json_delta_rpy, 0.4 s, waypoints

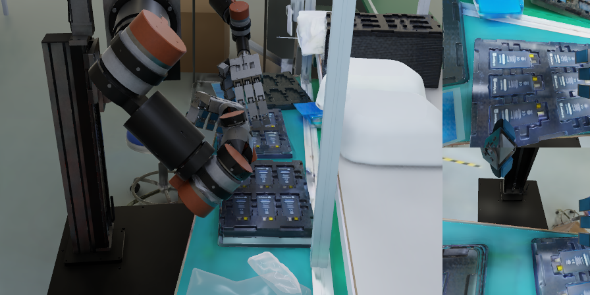R 202 -62 91, -37 -17 -91, -52 -77 36, 137, tips -102 -35 149, -160 -196 130, -133 -216 127, -102 -233 126. L 367 186 72, 22 19 -96, 45 -89 -7, 137, tips -104 38 147, -152 198 131, -124 216 129, -90 227 131. Base. Camera 135 -1598 872, 8 88 -47, 100 -9 0

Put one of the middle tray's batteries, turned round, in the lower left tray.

{"right": {"position": {"x": 5.0, "y": 15.4, "z": -3.1}, "rotation": {"roll": 0.0, "pitch": 0.1, "yaw": 0.0}, "grip": 0.98, "thumb": {"thumb_x": 0.3, "thumb_y": -0.2, "thumb_z": 0.0}, "index": {"index_x": 1.3, "index_y": 1.7, "index_z": 1.1}, "middle": {"middle_x": 1.2, "middle_y": 1.7, "middle_z": 1.1}, "ring": {"ring_x": 0.5, "ring_y": 0.7, "ring_z": 0.4}}, "left": {"position": {"x": -0.3, "y": 6.9, "z": -3.7}, "rotation": {"roll": 1.0, "pitch": -1.0, "yaw": 2.4}, "grip": 0.98, "thumb": {"thumb_x": 0.2, "thumb_y": 0.6, "thumb_z": -0.1}, "index": {"index_x": -1.0, "index_y": 1.5, "index_z": -0.9}, "middle": {"middle_x": -0.9, "middle_y": 1.5, "middle_z": -0.9}, "ring": {"ring_x": -0.9, "ring_y": 1.5, "ring_z": -0.7}}, "base": {"forward": 0.0, "left": 0.0, "turn_left": 0.1}}
